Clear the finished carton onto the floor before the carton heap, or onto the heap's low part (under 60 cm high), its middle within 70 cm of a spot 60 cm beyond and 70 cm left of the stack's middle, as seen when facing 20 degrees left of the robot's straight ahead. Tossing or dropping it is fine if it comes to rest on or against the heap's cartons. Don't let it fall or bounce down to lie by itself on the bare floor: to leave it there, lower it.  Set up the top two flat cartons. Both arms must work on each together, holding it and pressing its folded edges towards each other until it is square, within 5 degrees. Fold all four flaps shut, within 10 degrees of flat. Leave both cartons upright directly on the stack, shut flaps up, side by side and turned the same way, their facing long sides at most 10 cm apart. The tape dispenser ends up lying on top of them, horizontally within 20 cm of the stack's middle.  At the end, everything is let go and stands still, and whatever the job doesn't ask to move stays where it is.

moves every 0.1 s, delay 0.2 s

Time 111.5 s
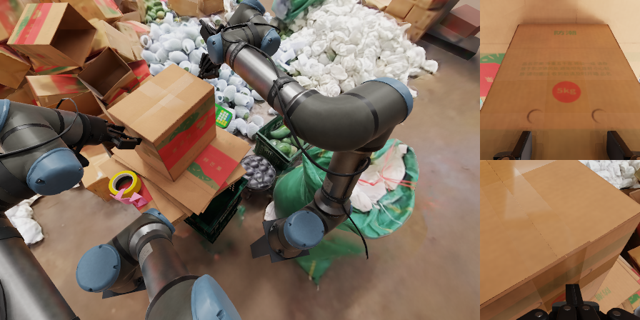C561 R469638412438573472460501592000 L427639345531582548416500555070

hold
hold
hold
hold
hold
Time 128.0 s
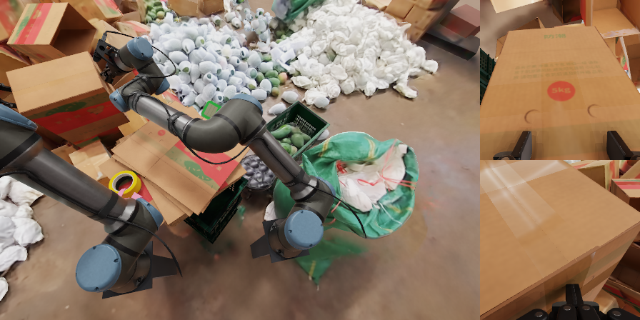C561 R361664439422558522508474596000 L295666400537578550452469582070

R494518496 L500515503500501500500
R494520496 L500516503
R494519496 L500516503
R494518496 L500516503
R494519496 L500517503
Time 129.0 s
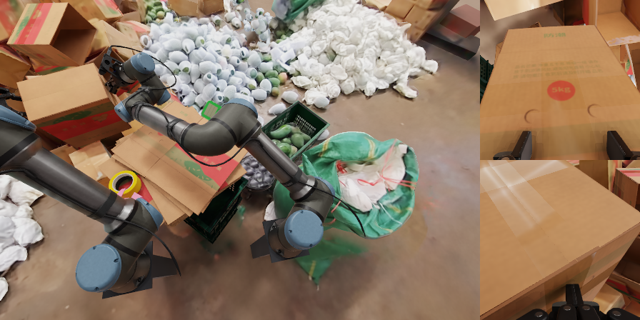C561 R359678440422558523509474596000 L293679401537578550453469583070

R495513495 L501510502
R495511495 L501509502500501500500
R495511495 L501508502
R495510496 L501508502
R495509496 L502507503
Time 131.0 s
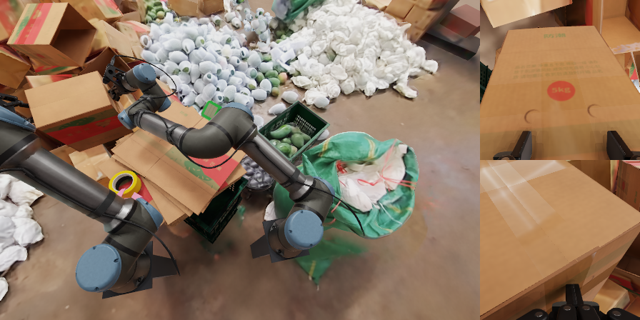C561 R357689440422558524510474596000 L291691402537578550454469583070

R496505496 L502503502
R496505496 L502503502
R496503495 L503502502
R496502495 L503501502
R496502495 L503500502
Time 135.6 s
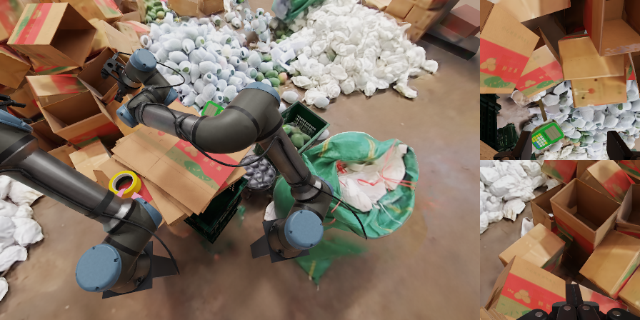C561 R377676420435574517517492598000 L287688400538578550454469583070

R583489431489508487500
R590495429490509486500
R597502429491509486500
R602507430492509485500
R606513433493509486500
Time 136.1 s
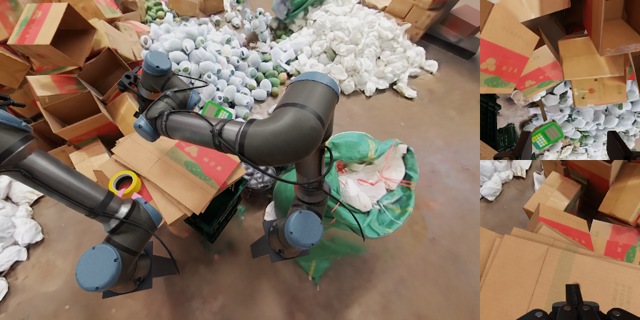C561 R412670390454588510529504596000 L287688400538578550454469583070

R606519436494508486500
R605524441494508486500
R601527446495507486500
R596529452496507487500
R588530458498506489500
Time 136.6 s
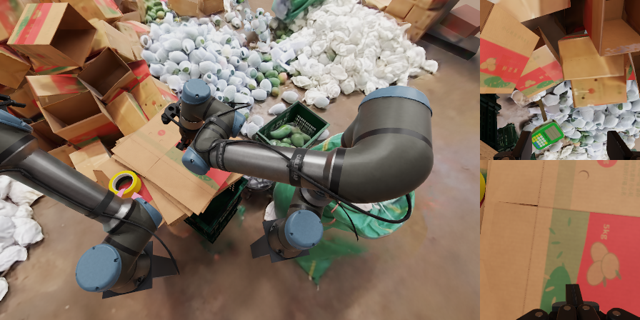C561 R465678357479598503545507589000 L287688400538578550454469583070

R578530464498506490500
R567527470499505491500
R554523477499504493500
R540518484499503495500
R524511491499502497500
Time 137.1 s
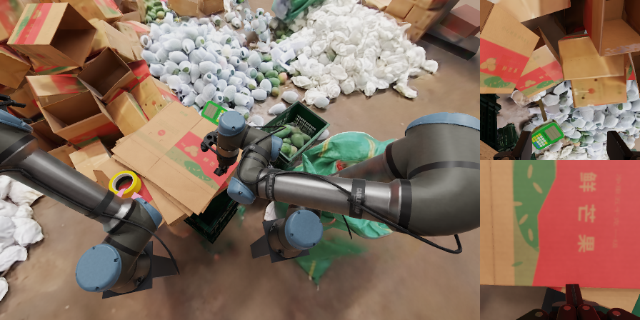C561 R503691340497600500554502584000 L287688400538578550454469583070

R510505496
R503501499
R500501499
hold
hold
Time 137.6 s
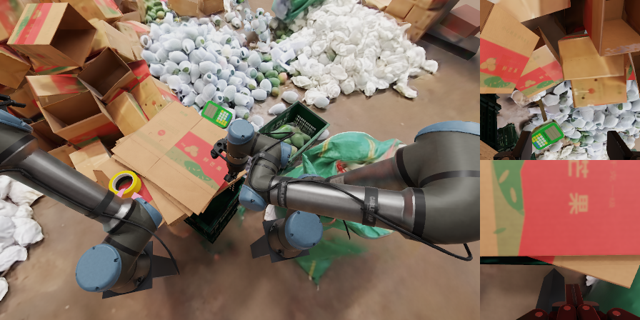C561 R511695336500600500556500583000 L287688400538578550454469583070

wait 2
R498505497
R496510494
R495513492
R495513492
R495513492
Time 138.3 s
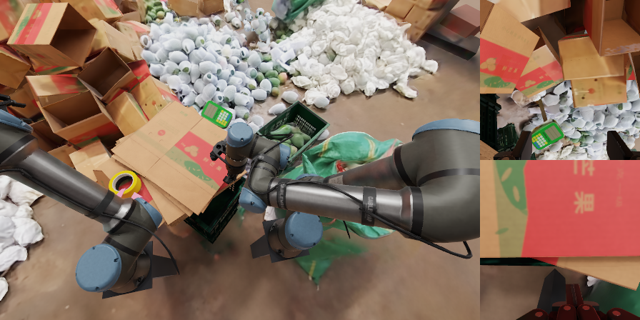C561 R510697335500600500556500583000 L287688400538578550454469583070

R496512493
R497511497
R497511500
R498513501
R498513501
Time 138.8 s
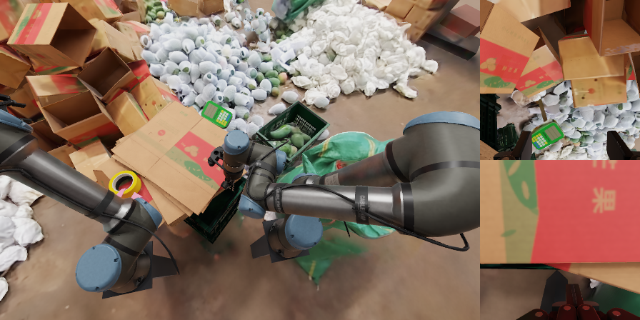C561 R508703332500600500556500583000 L287688400538578550454469583070

R495508504
R491503507
R489499508
R489499507
R489498507
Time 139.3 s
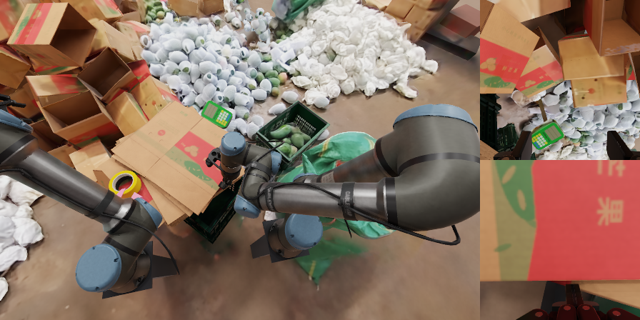C561 R505706334500600500556500583000 L287688400538578550454469583070

R489497507
R489497508
R490497507
R496498504
R501499500
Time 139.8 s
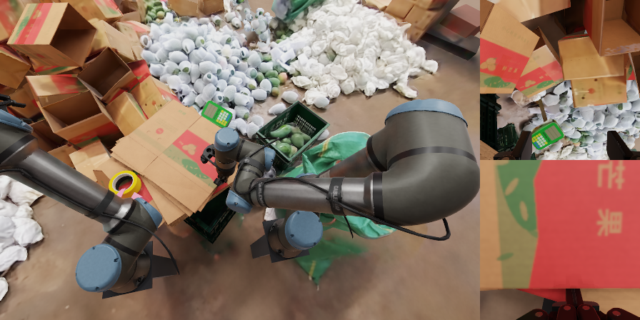C561 R501706337500600499556500583000 L287688400538578550454469583070

R503503499
R502506499
R496504502
R493500505
R489497507
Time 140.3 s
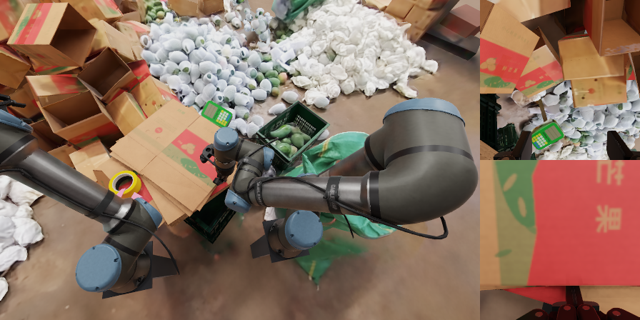C561 R500706337500600500556500583000 L287688400538578550454469583070

R490497508
R490498507
R490498507
R495498503
R501499500
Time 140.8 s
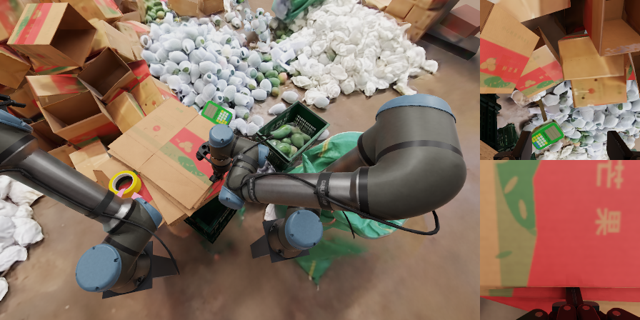C561 R496706340500600499556500583000 L287688400538578550454469583070

R503502499
R502505499
R496504503
R493501505
R490498507
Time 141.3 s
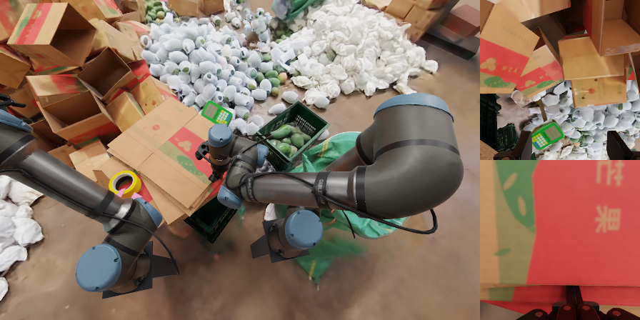C561 R496706340500600500556500583000 L287688400538578550454469583070

R490497507
R490497508
R489497508
R495498504
R501499499
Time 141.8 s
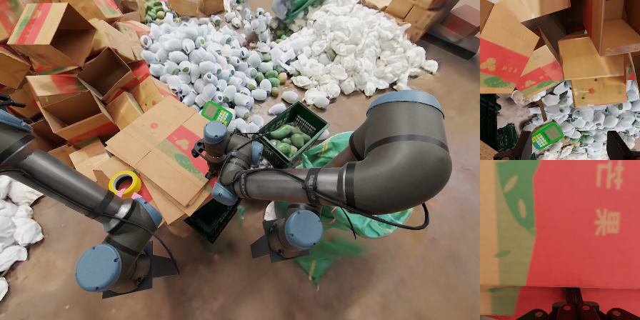C561 R492706343500600499556500583000 L287688400538578550454469583070

R504503498
R502506499
R497504503
R494501504
R493498505
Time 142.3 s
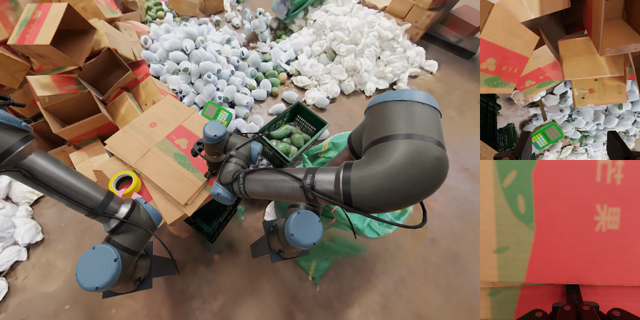C561 R491706343500600500556500583000 L287688400538578550454469583070

R494499504
R494499505
R494499505
R495498504
R496498503
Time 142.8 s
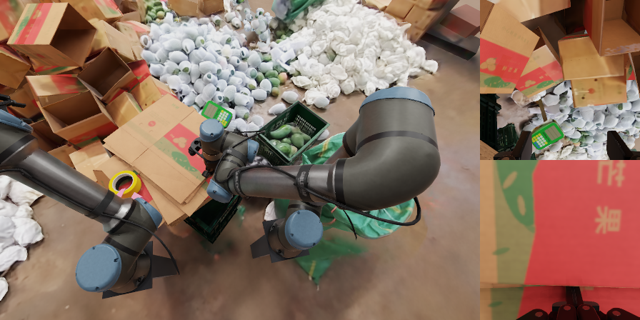C561 R489706345500600499556500583000 L287688400538578550454469583070

R496499504
R496499504
R496499504
R496499503
R497500502
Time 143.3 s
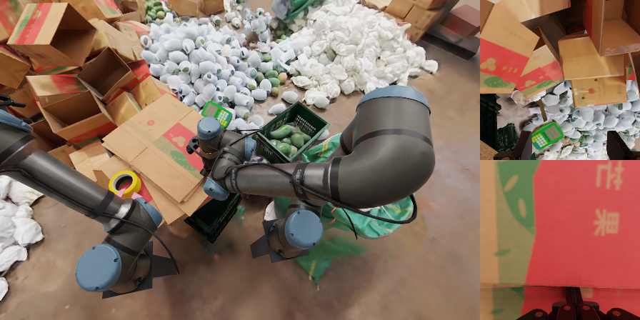C561 R487706346500600499556500583000 L287688400538578550454469583070

R499500501
R501500500
R502500500
R503500499
R502499499
R503497498
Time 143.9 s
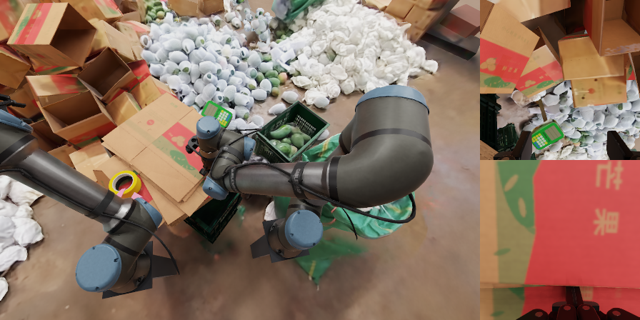C561 R486705346500600499556500583000 L287688400538578550454469583070

R505495497
R504496497
R502498499
hold
hold
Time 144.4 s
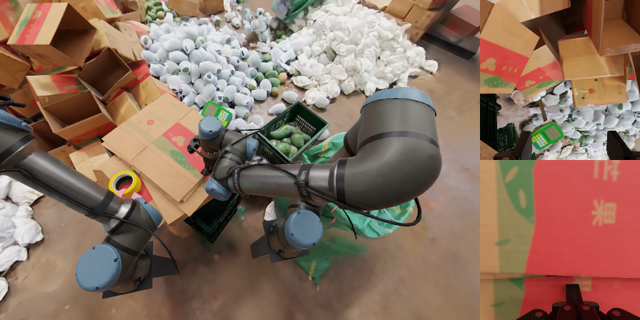C561 R488704346500600500556500583000 L287688400538578550454469583070

hold
R503500505
R505500511500502500500
R507500515
R507501515500503500500
R508501515500502500500
R505500511
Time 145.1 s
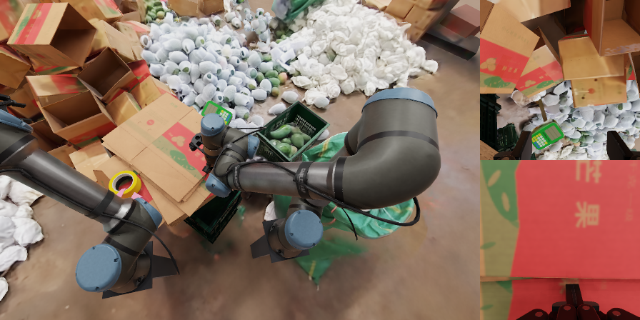C561 R489704348500600500557500582000 L287688400538578550454469583070

R500500507
R496500504
R494500505
R494499505
R494500505
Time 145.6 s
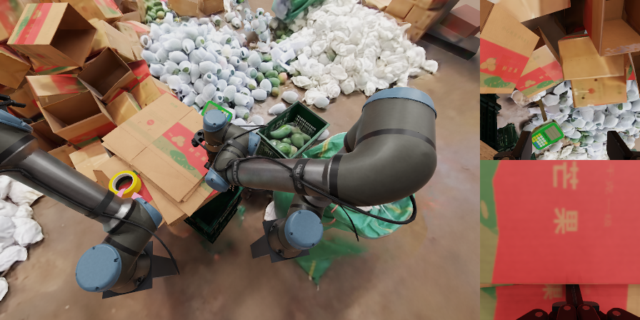C561 R491704353500600499558500581000 L287688400538578550454469583070

R494500505
R492500506
R491499507
R490500508
R490500508
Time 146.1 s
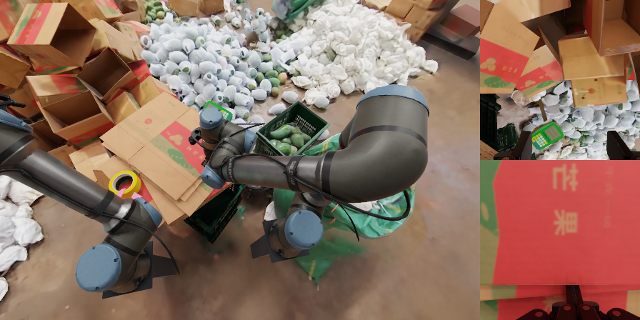C561 R488704355500600500558500581000 L287688400538578550454469583070

R490500508
R491500507
R491500507
R490500507
R490500508
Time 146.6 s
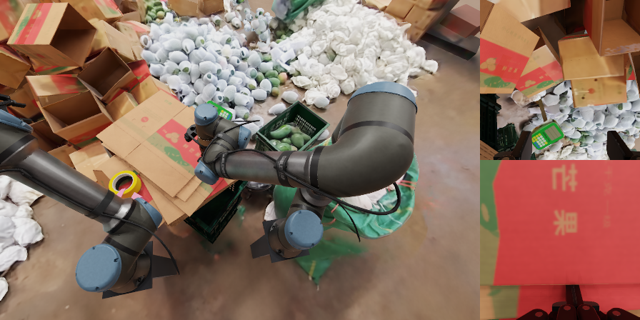C561 R483704358500600499558500581000 L287688400538578550454469583070

R490500508
R494501505
R497501503
R501495500
R502489499
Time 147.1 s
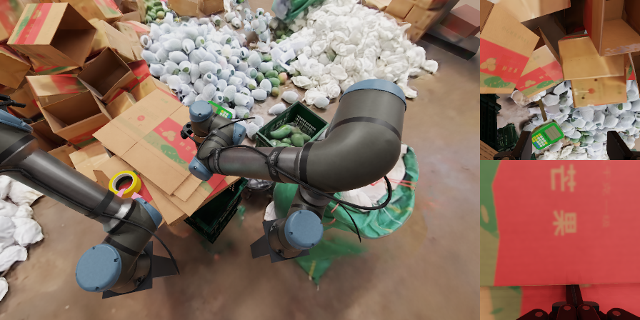C561 R479704361500600500558500581000 L287688400538578550454469583070

R503483499
R502483499
R502483499
R502483498
R502483498
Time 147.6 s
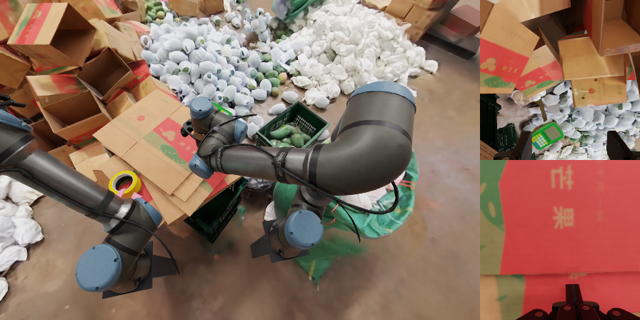C561 R480699361500600499558500581000 L287688400538578550454469583070

R501486498
R500492499
R499497500
hold
hold
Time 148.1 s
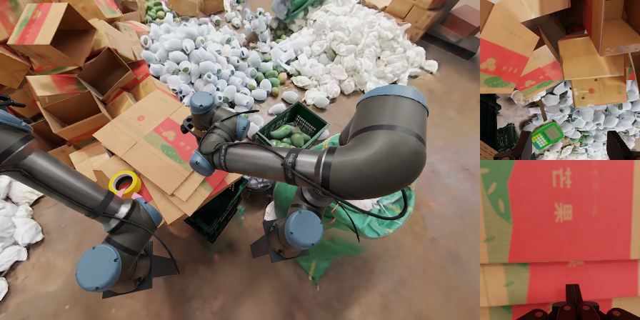C561 R481693360500600499558500581000 L287688400538578550454469583070

R502499501500502500500
R507498505499508501500
R515496509497515502500
R524494514495523503500
R532492517493530504500
R539490519492537505500
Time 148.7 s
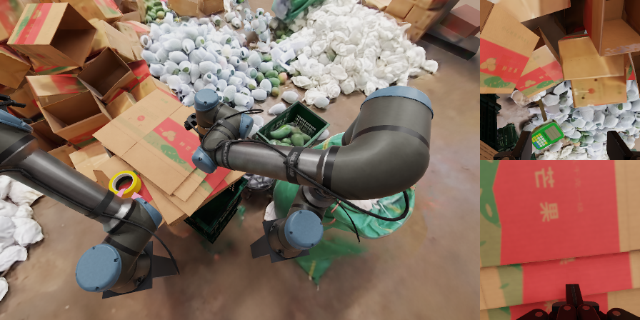C561 R485692362499600497568503573000 L287688400538578550454469583070

R545487519490542506500
R549484519489546506500
R552482519487549506500
R554481517486551507500
R555479515485552508500
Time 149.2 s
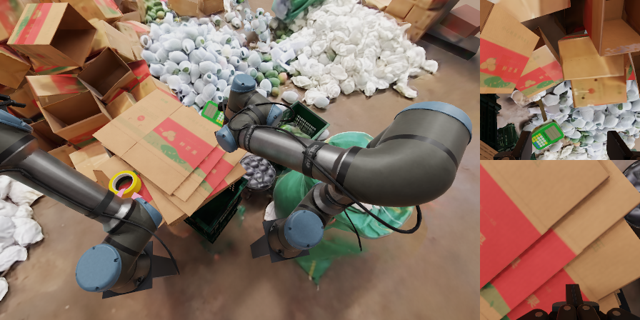C561 R501687370487598488595516526000 L287688400538578550454469583070

R556477513484552508500
R555476511483552508500
R554475508483550509500
R551475505484548510500
R549475504484545510500
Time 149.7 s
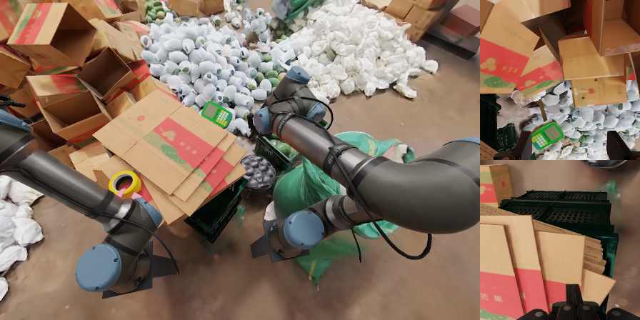C561 R529676377461591486574522436000 L287688400538578550454469583070

R544476502485541510500
R539478501486536510500
R534480499488530510500
R528484498490524508500
R521488498493518506500
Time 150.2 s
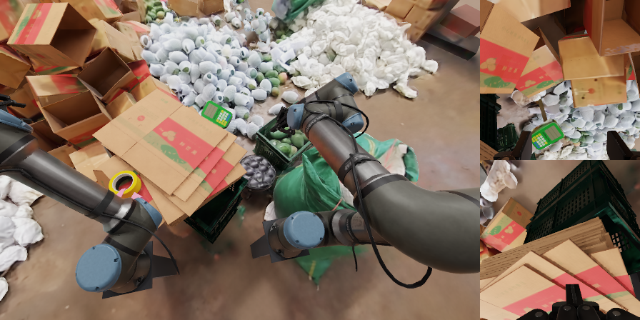C561 R549666379441581498515508401000 L287688400538578550454469583070

R512493499496511503500
R505496500498505502500
hold
hold
hold
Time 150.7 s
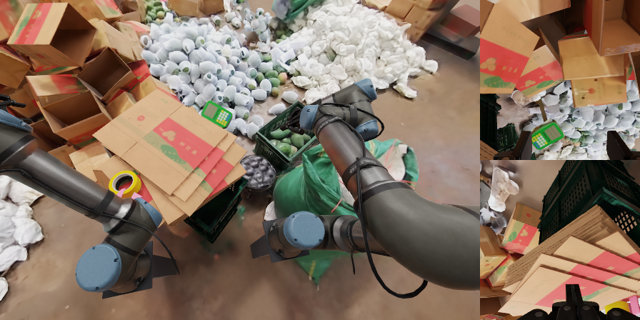C561 R556661378436577504493500400000 L287688400538578550454469583070

hold
L501501501500501500500
L504502502501503499500
L508503503502505499500
L512505506503507499500
L516506508504509499500
L520508510505511498500
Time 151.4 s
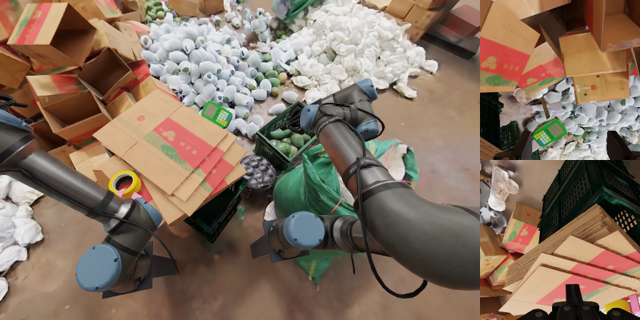C561 R556661378436577504493500400000 L288689401540577550457468584070

L523508511506513498500
L526509512507515498500
L529510512508516497500
L532510513510517497500
L534510514511517496500
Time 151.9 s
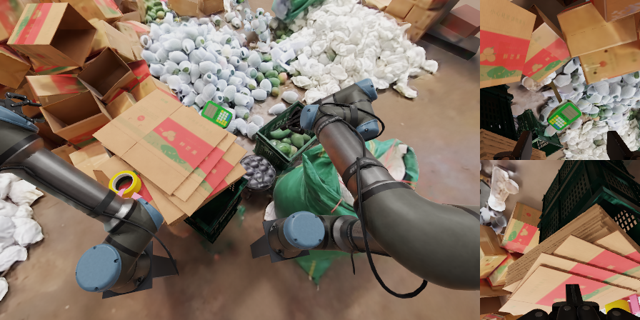C561 R556661378436577504493500400000 L297692404550572547471462588070

L536509515513517496500
L537509515513517496500
L538508515515517496500
L538508515515516495500
L539507514516516495500
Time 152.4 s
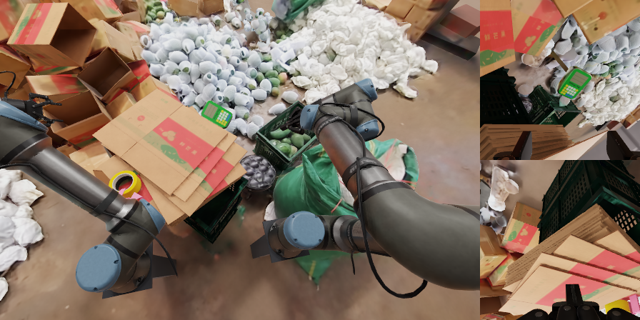C561 R556661378436577504493500400000 L314697411568559543494446584070

L539506514517515495500
L539505514518514495500
L538505515518512494500
L537504514518511494500
L536504514518510494500
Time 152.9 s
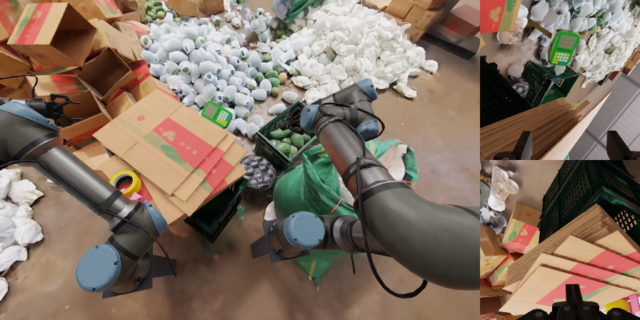C561 R556661378436577504493500400000 L330699417581544539506427568070

L534503513518509495500
L533503513518507495500
L532503513518506495500
L530503512517505495500
L528503512516504496500
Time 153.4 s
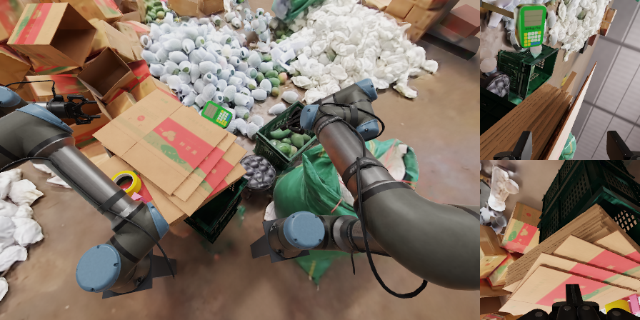C561 R556661378436577504493500400000 L348701424590524535508409541070

L526503511514503496500
L524503511514502497500
L522503510512501497500
L520503509511500498500
L518503508510500498500
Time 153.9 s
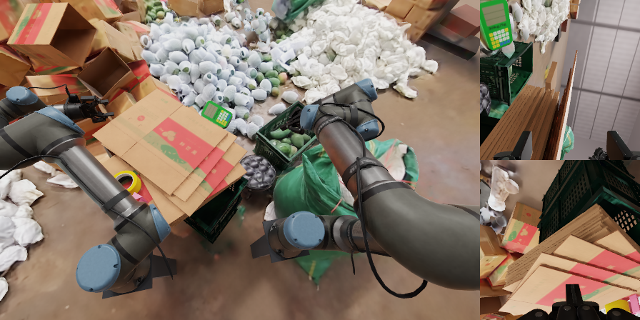C561 R556661378436577504493500400000 L359702428593510534504402520070

L515502507509500498500
L513502505507500498500
L510502504506500499500
L508502503504500499500
L505502503
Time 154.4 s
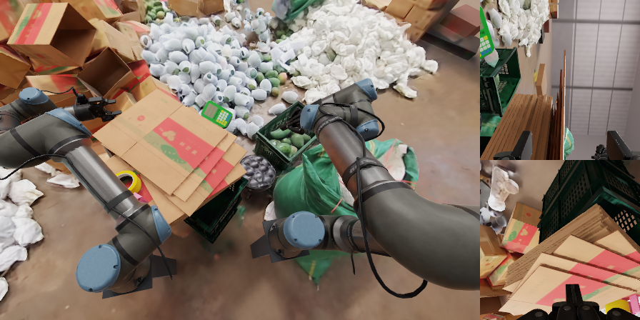C561 R556661378436577504493500400000 L367703432594501535500400503070

L503501502
L501500501
hold
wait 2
L506500499501501500485
L512500498501502500485
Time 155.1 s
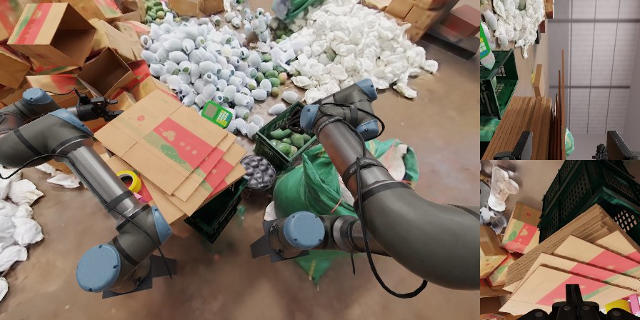C561 R556661378436577504493500400000 L368703432594500535500400501070

L513500497500502500487
L513498498500503501485
L513497497500503501485
L512498498500503500487
L511498500
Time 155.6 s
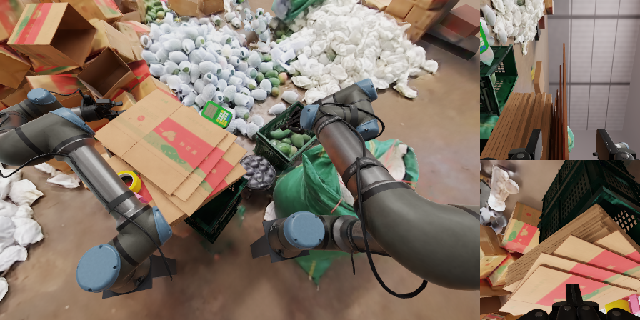C561 R556661378436577504493500400000 L373704432595500533500400500047

L510498502
L511500502500501500500
L509498503
L509498503501502501500
L508498503
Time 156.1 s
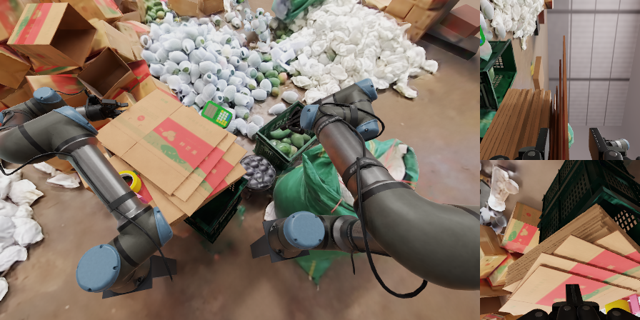C561 R556661378436577504493500400000 L378704432595499530499400501040

L507498502
L506498502
L505498502
L505498502
L505498501
